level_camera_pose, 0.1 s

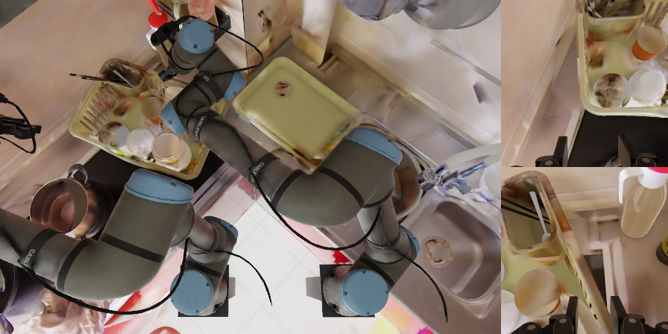R -270 933 608, -41 87 28, 70 10 70, 32. L -626 843 392, 16 91 39, 93 0 -37, 49. Camera 1218, -4 95 30, 100 4 0
R432733402459587528570510570032 L343711348516591539593500463049

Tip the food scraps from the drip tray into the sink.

R458742406465588532585516550032
